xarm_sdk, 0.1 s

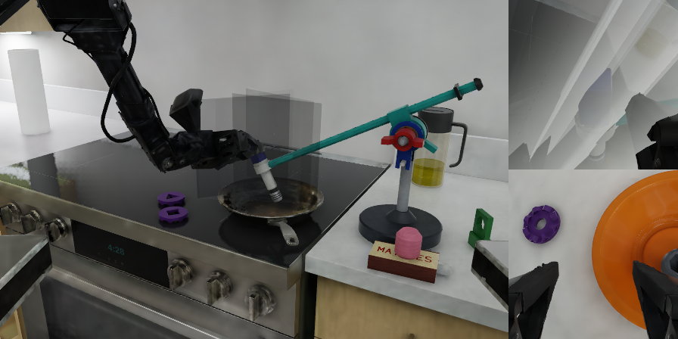R 248 -478 111, 59 -50 -64, -78 -54 -31, 56. L 588 12 130, 70 -70 -14, -59 -67 44, 47. Camera -290 7 397, 94 0 -33, 0 -100 0
right.set_servo_cartesian([248.4, -478.2, 111.4, -154.1, -45.1, -74.5])
right.set_gripper_position(608)
left.set_servo_cartesian([588.2, 11.6, 130.5, 107.5, -62.7, 29.1])
left.set_gripper_position(511)

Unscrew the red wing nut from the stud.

right.set_servo_cartesian([288.2, -421.0, 143.3, -133.5, -40.3, -91.6])
right.set_gripper_position(619)
left.set_servo_cartesian([587.1, 7.8, 128.0, 107.4, -62.5, 29.1])
left.set_gripper_position(121)
